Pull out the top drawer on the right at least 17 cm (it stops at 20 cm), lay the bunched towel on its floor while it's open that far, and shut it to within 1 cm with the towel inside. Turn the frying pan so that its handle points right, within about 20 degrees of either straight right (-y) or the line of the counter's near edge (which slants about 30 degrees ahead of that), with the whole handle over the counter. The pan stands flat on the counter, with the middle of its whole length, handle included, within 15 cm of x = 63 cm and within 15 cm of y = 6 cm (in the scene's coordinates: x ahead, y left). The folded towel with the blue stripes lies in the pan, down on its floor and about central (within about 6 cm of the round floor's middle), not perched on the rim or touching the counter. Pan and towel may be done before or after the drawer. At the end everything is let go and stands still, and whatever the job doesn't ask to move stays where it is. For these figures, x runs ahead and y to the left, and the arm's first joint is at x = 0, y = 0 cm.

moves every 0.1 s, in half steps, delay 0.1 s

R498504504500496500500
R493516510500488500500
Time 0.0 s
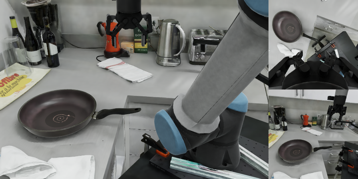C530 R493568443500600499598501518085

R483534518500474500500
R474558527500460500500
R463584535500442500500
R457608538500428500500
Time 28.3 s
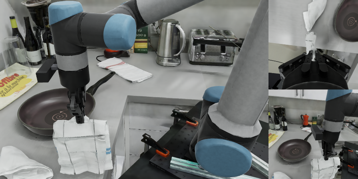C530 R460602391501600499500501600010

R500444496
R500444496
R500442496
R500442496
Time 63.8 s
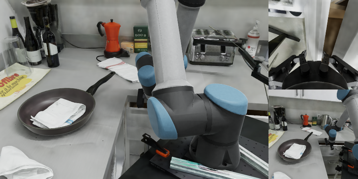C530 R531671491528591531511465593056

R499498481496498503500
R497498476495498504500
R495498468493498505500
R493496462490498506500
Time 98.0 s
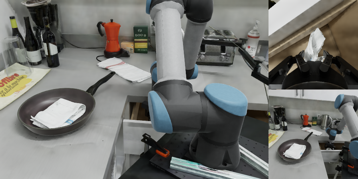C530 R526687492500600501420499560072

R499450497
R497450496
R498450495
R498450495
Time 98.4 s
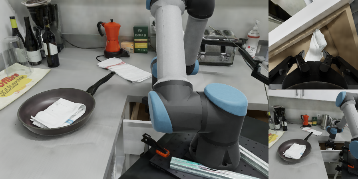C530 R526681491500600501420499560072

R497450494
R495450493500496500500
R493450492
R491452491500492500500
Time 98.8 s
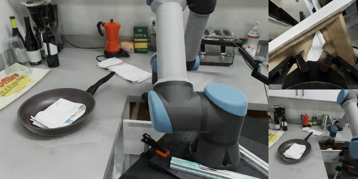C530 R526675491500600501419499559072

R491452491500492500500
R491452491500492500500
R490452490500492500500
R490452490500492500500
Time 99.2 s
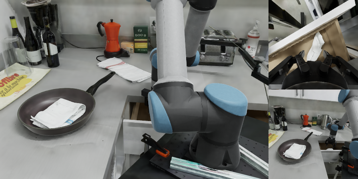C530 R525669489500600501418499557072

R490452490500490500500
R490452490500490500500
R490452490500490500500
R491452488500490500500
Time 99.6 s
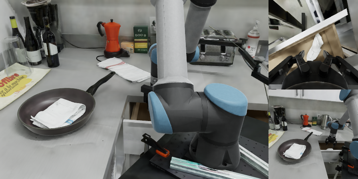C530 R524664488500600501416499554072

R491462491500494500500
R494474494
R496484495
R496492498
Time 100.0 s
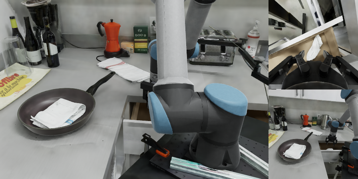C530 R523659487500600501415499552072

R498496499
hold
hold
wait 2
R494498490503496499460
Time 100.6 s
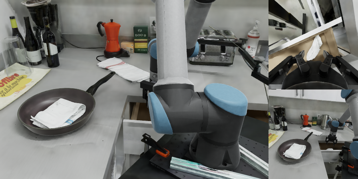C530 R523659487500600501414499552072

R488498480505494498460
R484496471508492498460
R480494465511490497490
R478494461511490497460
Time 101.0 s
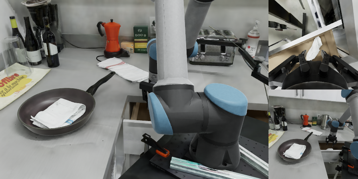C530 R522658485500600503413499549043

R478494461513488498460
R478494461513488498468
R480494462513488498468
R480494462513490498481
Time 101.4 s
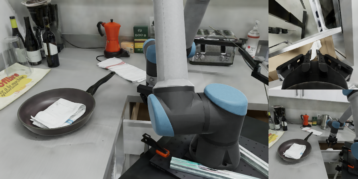C530 R519657480501600508411497545005

R478494461514490496500
R478494461512490495500
R479494459512490495500
R479494459514490496500
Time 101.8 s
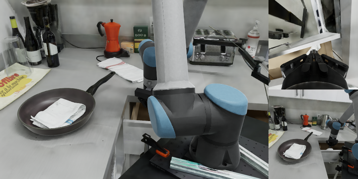C530 R516657475502599513409497540001

R477494458513490498499
R477494458513488498499
R478494461513490498499
R480500462511490497499
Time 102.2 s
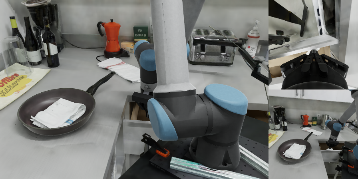C530 R514656470503598517407496536001

R479508464511490497499
R480514465511490497499
R479518464511490497499
R479520464513490498499
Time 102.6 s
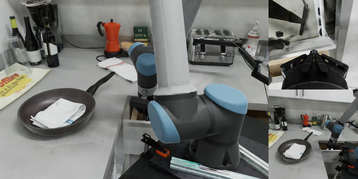C530 R511657465503597522405496531001

R482518470511492497499
R489524478508494498499
R493532487
R497540494
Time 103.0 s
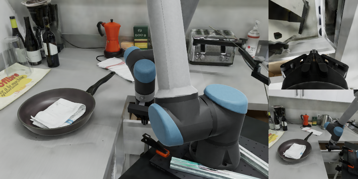C530 R509659462503596526404495528001

R499546497
R501550498
R501552498
R501552498
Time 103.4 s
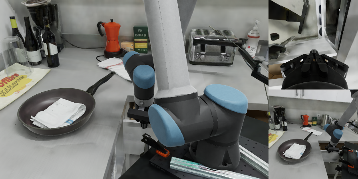C530 R508664461503596527404495527001

R501550498
R503540506502502501499
R504532514504502500499
R504524518
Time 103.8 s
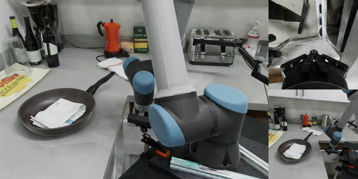C530 R508669462503596527404495527001

R505518521
R505514521505500498499
R504510522
R504508522505500498499
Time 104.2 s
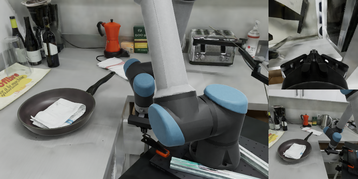C530 R509671464503596529404495527001

R504508522505502498499
R505510525507502499499
R505510528510502499499
R507512538513502498499
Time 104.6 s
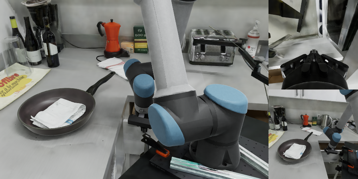C530 R509672466504595531404495527001

R509514543517500498499
R507514549517500498499
R508514552519500499499
R508514552520502497499
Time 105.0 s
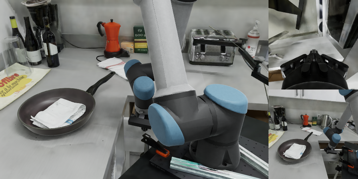C530 R509673470504593537404494527001

R508514552520502497499
R508514552520502497499
R508514552520502497499
R508514552520500497499
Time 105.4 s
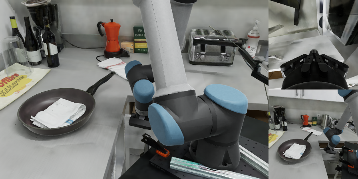C530 R510674476505590544404493526001

R508514552520500497499
R509514555520500497499
R508514552519502499499
R508514552519502499499
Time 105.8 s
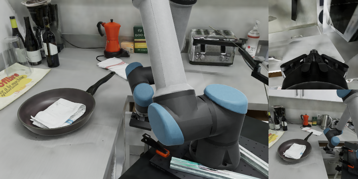C530 R511676482506585552404491525001

R508514552519502499499
R508514552519502499499
R510514553520502497499
R510514553520502497499
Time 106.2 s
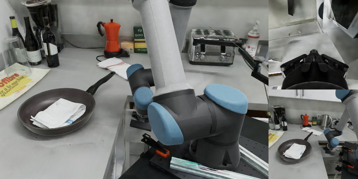C530 R511677487507581558404490525001

R508514552520500497499
R508514552520500497499
R508514552520500497499
R508514552520502497499
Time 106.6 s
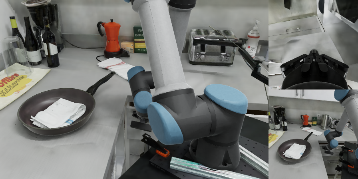C530 R512678493507576564403489524001

R510514553520502497499
R509514555522502498499
R508514552519502499499
R508514552519500499499
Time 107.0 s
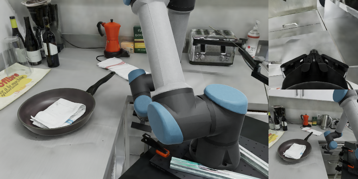C530 R513680499508571570403488523001

R509514550519500499499
R510514553520500497499
R510514553520502497499
R510514553520502497499
